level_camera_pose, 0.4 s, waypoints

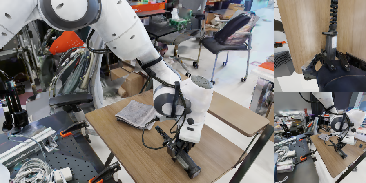R 164 660 591, -9 99 6, 83 4 55, 51. Camera 686, 0 53 85, 100 0 0
R541665398491599506583504555051

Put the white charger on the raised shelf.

R542664398491599506585504553078
